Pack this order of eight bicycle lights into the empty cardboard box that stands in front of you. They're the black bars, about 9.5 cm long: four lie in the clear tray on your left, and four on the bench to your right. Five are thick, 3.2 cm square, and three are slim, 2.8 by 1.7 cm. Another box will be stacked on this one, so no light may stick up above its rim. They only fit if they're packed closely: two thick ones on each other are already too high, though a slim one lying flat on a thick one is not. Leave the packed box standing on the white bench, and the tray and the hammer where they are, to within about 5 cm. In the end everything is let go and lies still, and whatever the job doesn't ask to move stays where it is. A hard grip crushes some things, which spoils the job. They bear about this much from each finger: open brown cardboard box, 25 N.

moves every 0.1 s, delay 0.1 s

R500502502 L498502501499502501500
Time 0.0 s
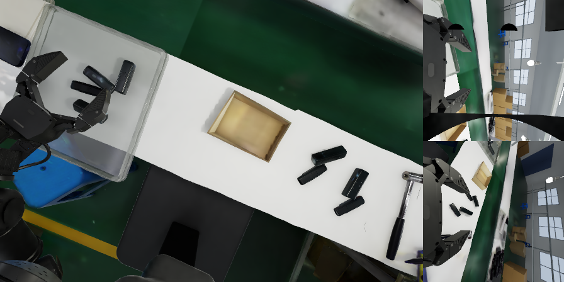C593 R608612178501558582600504496108e553625096 L440616283560528574578498438108e390631160

R500503504 L497503502498503502500
R500511513 L487510506493511507500
R500518520e495501499 L480516508489519511500e440467546
R498526530499497501500e498500499 L466522516487525518500e427444561
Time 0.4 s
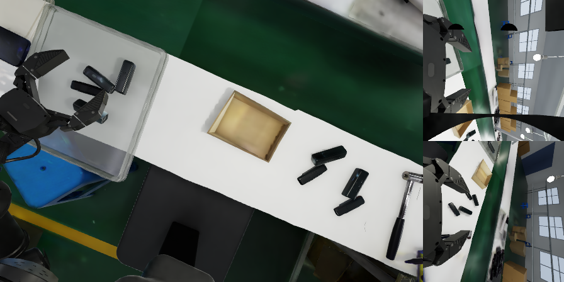C593 R609614180502558581600503496108e553625097 L439619282566535567572497431108e384629165

R498532533498495501500 L461529517485531522500
R497534537494485500500 L458531519487532526500
R497534537490476500500 L458534518489532527500
R499535536486467497500 L459535517493532528460
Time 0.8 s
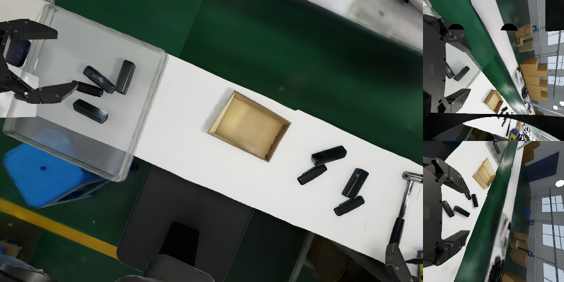C593 R608626195491562578599503510108e559623099 L424628289570568523531500405108e358599196

R498536535484462496500 L458535518496532528460
R500536534483460493500 L461532515499532529460
R501534533484459490500e572440537 L463529513502532529460
R501528526486459488500e562435542 L474520508506532528474
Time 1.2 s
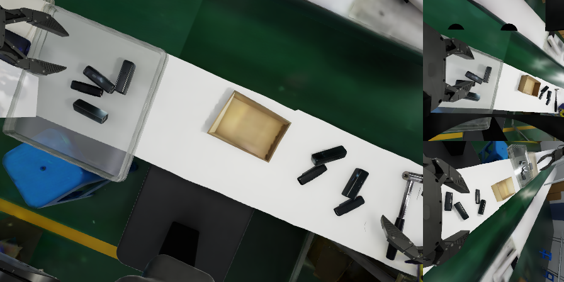C593 R607640210461578549580502560108e585607106 L409640297540591495482502402067e359576219

R504523518488460486500 L481514504509531526483
R505514509490460484500 L493506500509526520493
R506506503492458482500e516485548 L499503498508522515500
R506499503496456481500e507499542 L502500498505513508500
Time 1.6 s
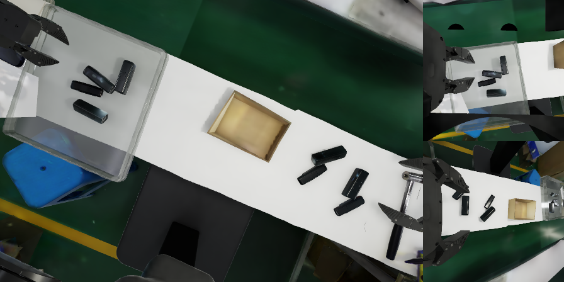C593 R607649215460591513536503593108e602589123 L402644299505600498445501417046e363568228

R504496506500457482500 L502499499502506503500
R502497506503459483460
R501498505505460483460
R501499503507460484460
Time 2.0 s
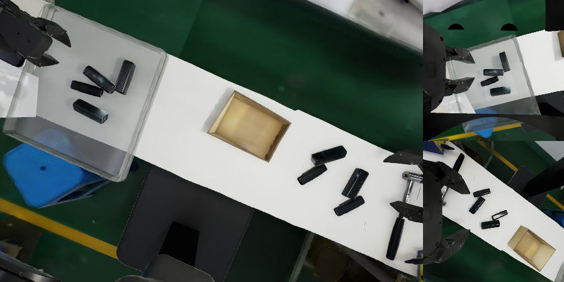C593 R609649215484599495475501597096e604589135 L403644299500600501438501422046e363568228

R501499502508460485460
R501500502510462487476e504487499
R499500502511462489486e505484495
R503498498509471491495
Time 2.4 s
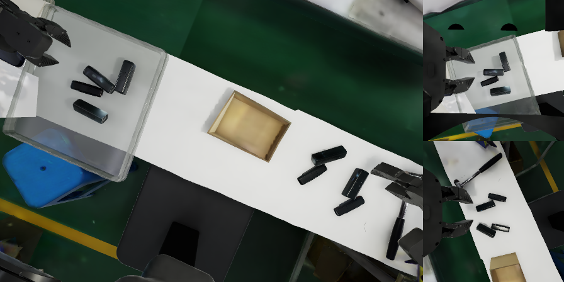C593 R609649216505600506427500568051e605587137 L403644299500600501438501422046e363568228

R501498500507479495500
R501499499504489498500
R501500500501497499500
hold
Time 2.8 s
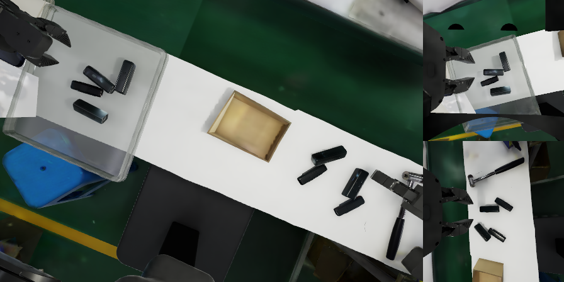C593 R610648216509598516412500547049e605584135 L403644299500600501438501422046e363568228

Re502494499
Re502494499
R502499499
hold
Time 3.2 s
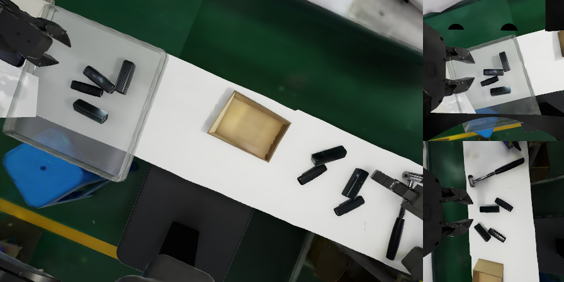C593 R610648216509598516412501547049e606583135 L403644299500600501438501422046e363568228

hold
hold
hold
hold
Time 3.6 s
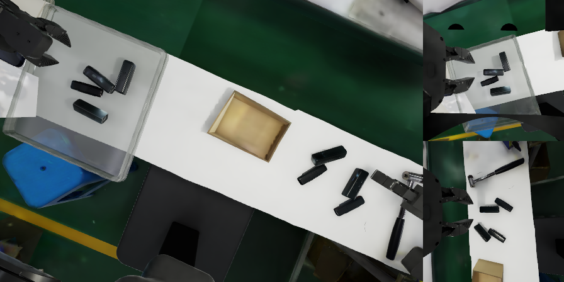C593 R610649216509598516412501547049e606583135 L403644299500600501438501422046e363568228

hold
hold
L503501498
L505502495
L512511487
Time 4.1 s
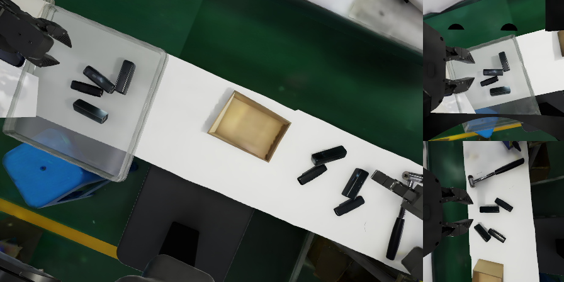C593 R610649216509598516412501547049e606582135 L403644298500600501437501422046e363568228

L517519481
L517530481
L513538485
L505536490
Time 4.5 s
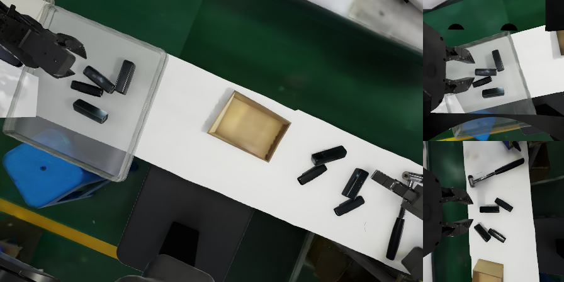C593 R610649216509598516412501547049e606582135 L409653293500600502438502422046e362570226

L500530495
L499520498
L498514498
L499511499
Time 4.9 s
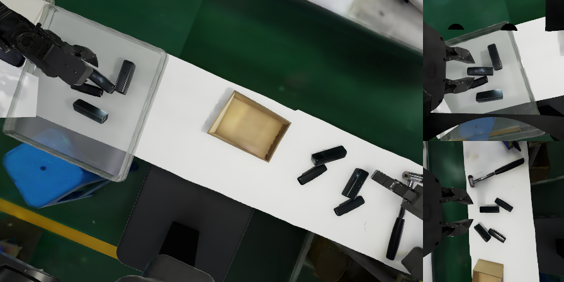C593 R610649216509598516412501547049e606582135 L410663291500600501437501422046e364570228

L498512499
L499510499
L499508499
L499505500
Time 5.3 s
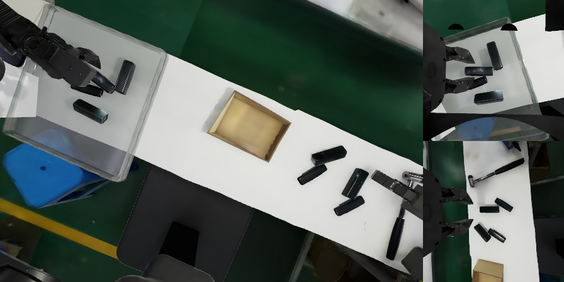C593 R610649216509598516412501547049e606582135 L410666291500600501437501422046e365569229

L498503500
L499502500499499500460
L499502500499500500460
L499501500500500500463
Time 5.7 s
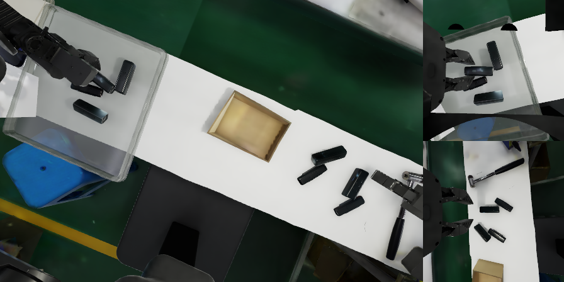C593 R610649216509598516412501547049e606582135 L410667291500600501437500422037e365569230

L499501500500499500469
L499501500500499500469
L499501499500500500469
hold
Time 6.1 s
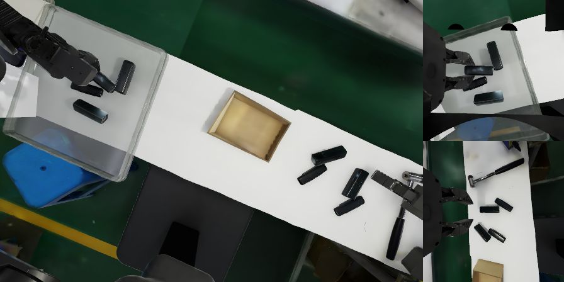C593 R610649216509598516412501547049e606582135 L410667291500600501437501422031e365569230

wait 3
L499498500
L499495500
L501483499
L505470500
L519463500501505499490
L531462498502509499490
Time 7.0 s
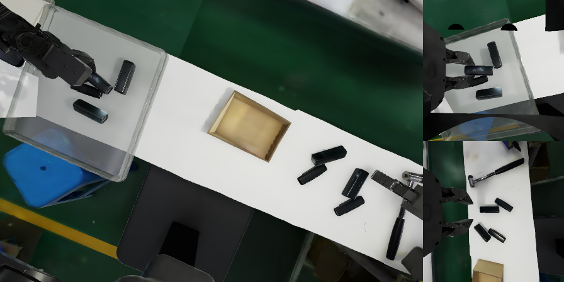C593 R610649216509598516412501547049e606582135 L409662289499600499437499422031e363570228

L548473491501515499490
L560483487501519499490
L566492483501521499490
L567497481500521500490
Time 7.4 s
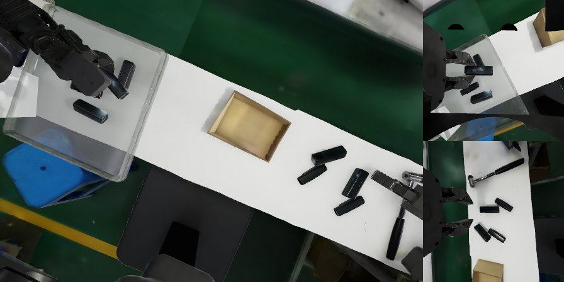C593 R610649216509598516412501547049e606582135 L430651286500600501422501437031e370562235

L567499480500522500490
L567499481500522500490
L568500480500521500490
L568499481500521500490
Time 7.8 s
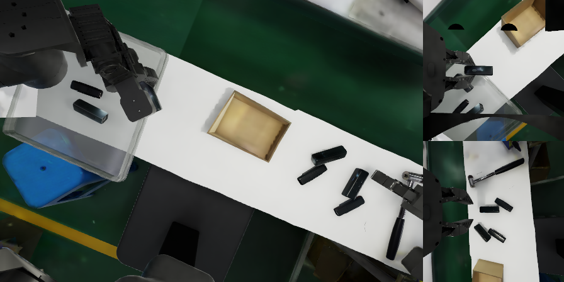C593 R610649216509598516412501547049e606582135 L457651278500600501407501463031e388553247

L568499481500521500490
L568499482500521500490
L569499482500521500490
L569498482500521499490
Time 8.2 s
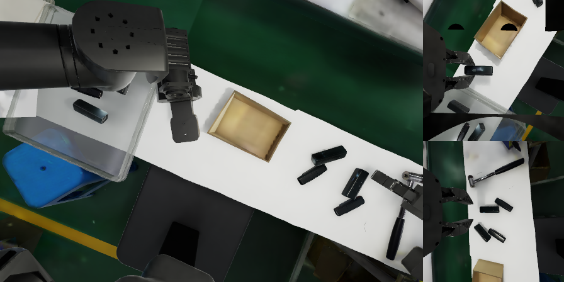C593 R610649216509598516412501547049e606582135 L484651270500600501400500492031e412550256

L569498482500521499490
L568498483500521499490
L569499483500521500490
L569499483500520500490
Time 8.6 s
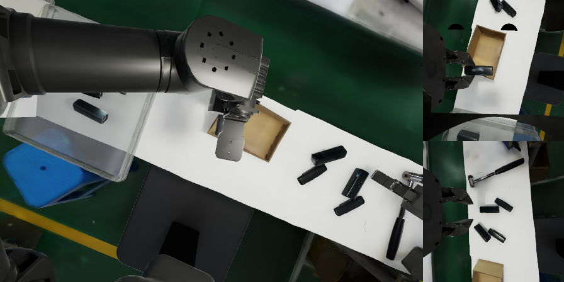C593 R610649216509598516412501547049e606582135 L511651263500600500403500523031e438553257

L560498485500517499490
L551498488500514499490e549528482
L533498494500509499490e530525488
L521499493499504499490
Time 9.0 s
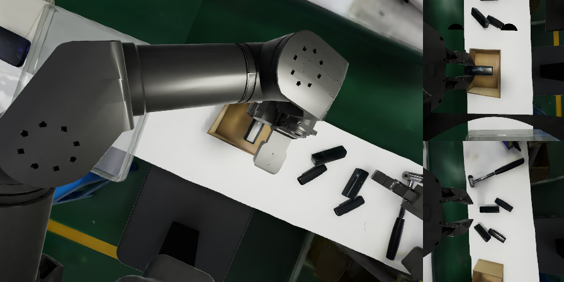C593 R610649216509598516412501547049e606582135 L533651257500600501411499545031e460561251

L508498499
L504498499
hold
hold
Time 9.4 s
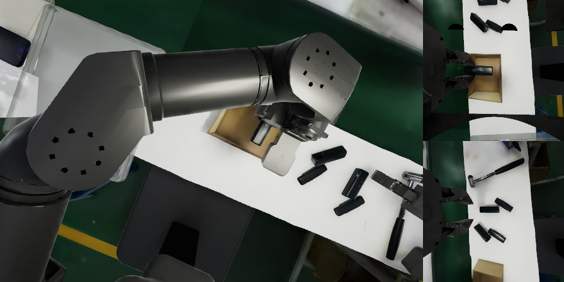C593 R610649216509598516412501547049e606582135 L536651256500600501412500547031e464564249

L501498499
L501498499
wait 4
R499502497 L501502497
R499504493499500501500 L502505494
R498516483496500502500 L503516490499501500490
R496526475494500503500 L503527488e501526499
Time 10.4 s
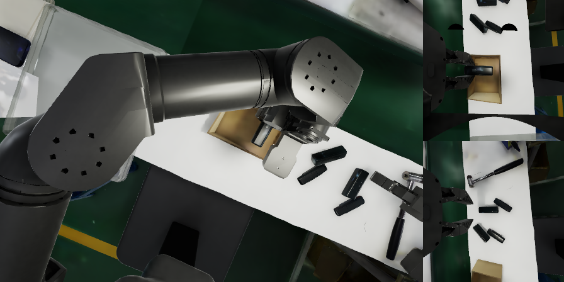C593 R610650214509599515412501547049e606582134 L537652255500600501412500548031e464566249

R497535478492500504500 L502534490
R497539485490500505500 L501535494
R497535493492500505500 L500528497
R497526499494500504500 L500520496
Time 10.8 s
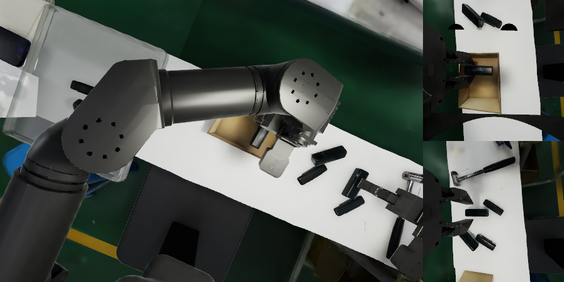C593 R609663207503600504412501547049e605586136 L537665253500600501412500548031e465577248

R499516501497500502500 L501512498
R498512502 L501509498
R499510501 L501508498
R498511500e500499502 L501507498
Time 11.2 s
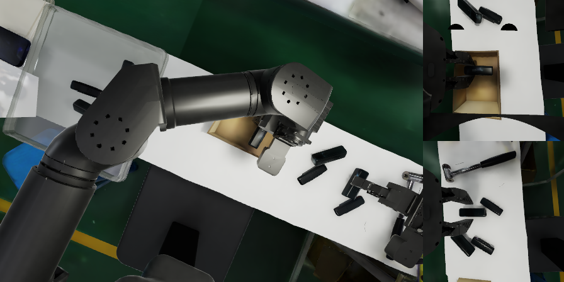C593 R609669207501600500412501547049e603590140 L537669253500600501412500548031e465583247

R498509500e501497501 L500505499
R501505499 L500503499
R501503500 L500501499500501500514
R500502500 L500501499500501500507
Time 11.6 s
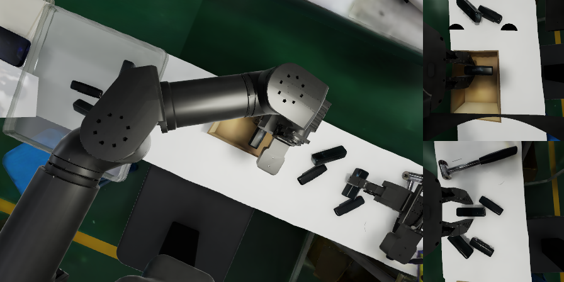C593 R608672207501600500412500547049e603590140 L538671252500600500412500548031e464587246

L500501499500500500506
hold
hold
hold
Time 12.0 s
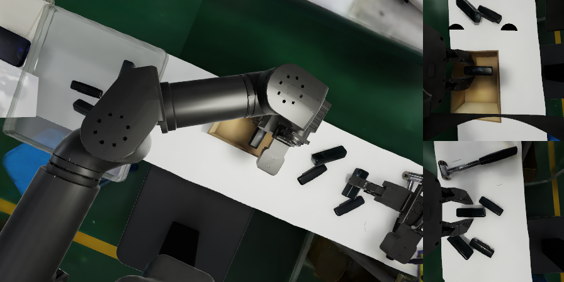C593 R609673207501600500412501547049e603590141 L538671252501600500413500548038e464587246

R499500500500500500460
R500500500500500500460
R500500499500500500460
R500500499500500500468
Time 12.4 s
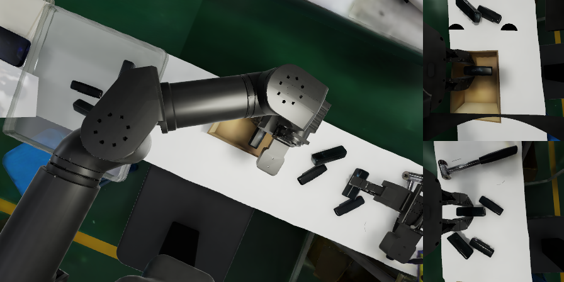C593 R608673207501600500412501547032e603590141 L538671252501600500413500549038e464588246

R500500500500500500468
R500500500499500500468
hold
hold
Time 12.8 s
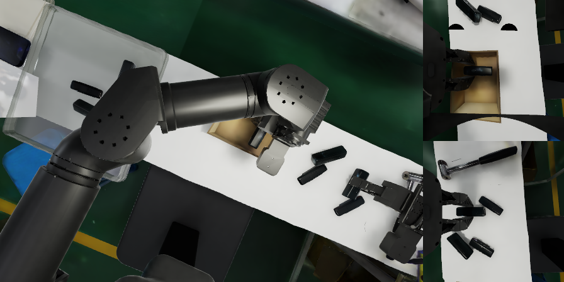C593 R608673207501600500412501547032e603590141 L538671252501600500413500549038e464588246

hold
hold
R500497500501500500490 L500497500
R500495500 L500495500
R501482500504501498490 L500482500
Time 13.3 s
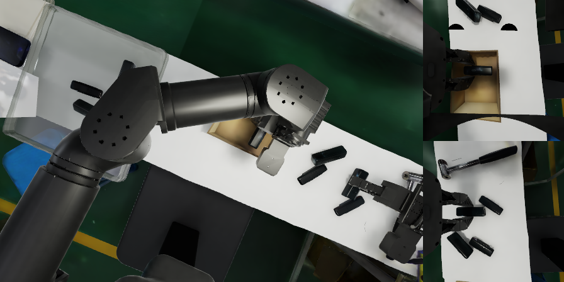C593 R608672207500600500412500547032e603590141 L537671252500600500413500549038e464588246

R501471500506501496490 L501470501
R497462502507500496490 L495463504
R491459505508499496490 L488463506
R476466513506500496490 L470473514502499498500
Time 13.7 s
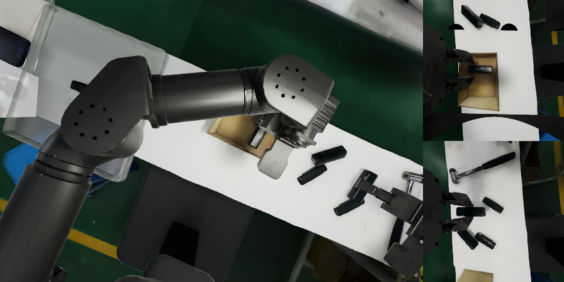C593 R607663207504600507412500548032e605584134 L536662252500600500412500548038e461584248

R461474519503500498490 L457482518503498498500
R445488526500499501490 L443492522503498499500e438484521
R439495532498499502490 L440495522503499498500e436483516
R434499534498499502490 L435498525504498499510
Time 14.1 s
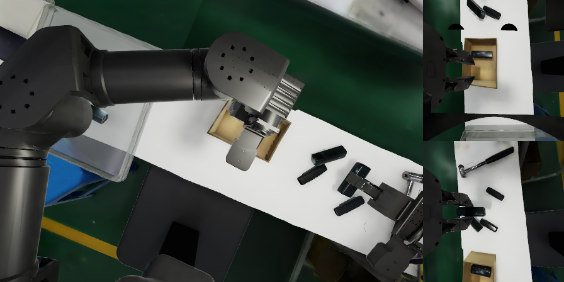C593 R591653216508599511413501549032e605584135 L517654261502600503411501545038e439579257

R435498534498499502490 L436499523503498498510
R435498534498499503490 L437499523502498498508
R434498534497499503490e483514551 L436499524503498499500
R435498534497499502490e483502552 L437500523503498499500e445488489
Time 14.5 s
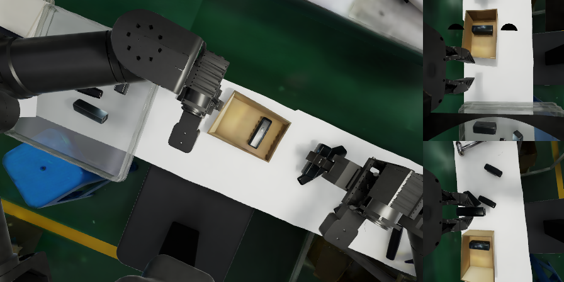C593 R566653229504600506413501549032e599596153 L490654271504600508409500542047e413576258

R438497534498499501490 L437501523503498498500e448488485
R439497533498500501490 L436502525503498499500
R439498532497500502490e471495552 L436503524503498499500
R448498528 L438503524503497499500
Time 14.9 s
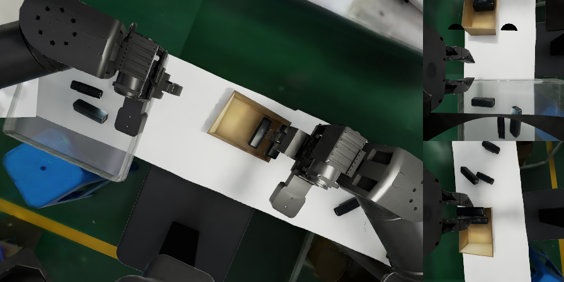C593 R540653242502600502413500550032e590597173 L464655281506599512408500540048e392573252

R456498524498500500490 L438502524502497499500
R473499515 L448501521502498498500
R486499508e496484515 L457501518502497499500
R497499504e505479507 L476501510
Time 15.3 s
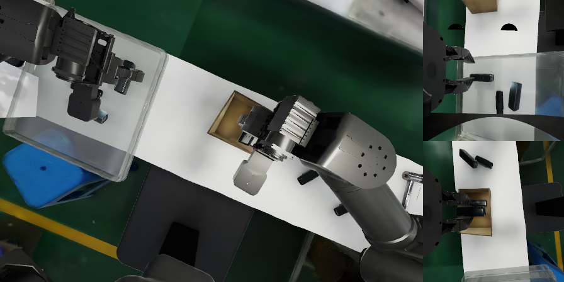C593 R525652250500600500413500549032e581596186 L441656290507599516407500537048e379572244

R503498502 L489501506
R503499500 L498500502
R502500500e503494501
Re503494501
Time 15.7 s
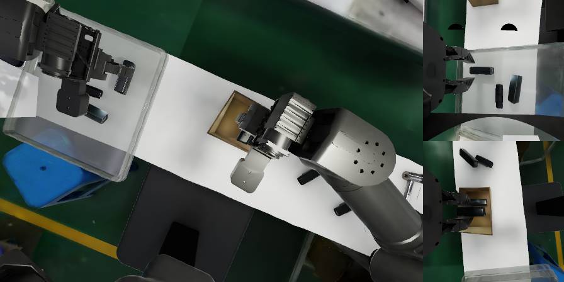C593 R524652251501600500413501550032e582592188 L436657292506598516407500536048e377572242

R503499500
hold
hold
hold
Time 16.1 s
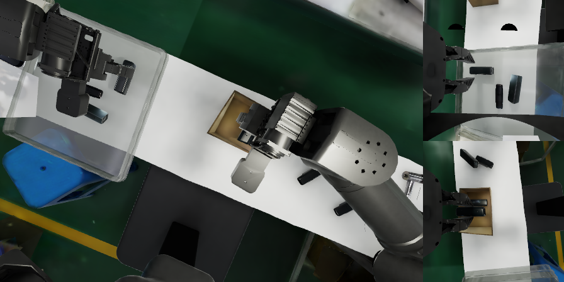C593 R525652251501600500413501550032e583590188 L436657292506598516407500536048e377572242

hold
R501503501500499501490 L498503497498500500500
R502506502 L497507493495500501500
R504516502499499500490e502491502 L495514489490501504500
R503524500e501492503 L494520487486501507500
R505523500 L494519492490500505500
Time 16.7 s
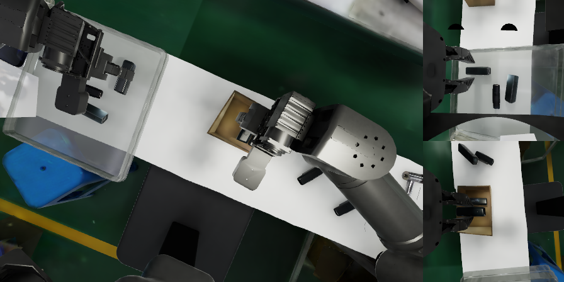C593 R525656251499600500412500548032e583590188 L436660289504600507407501537048e380572244

R503520500 L496515497496500503500
R500516499 L498512498
R499514498e500495502 L500512498
R499513499e500493503 L499510499
